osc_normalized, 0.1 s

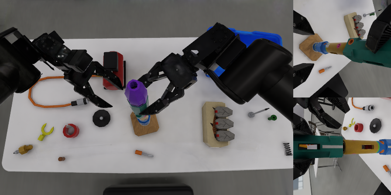R 426 23 341, -45 73 -51, -85 -53 0, 46. L 476 105 237, -35 -62 -71, -87 49 1, 59. Camera 302 -1 849, 27 1 -96, 0 -100 -1

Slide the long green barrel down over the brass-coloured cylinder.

[-0.002, -0.002, -0.011, 0.007, 0.000, 0.003, 0.33, 0.000, 0.000, 0.000, 0.000, 0.000, 0.000, -0.15]
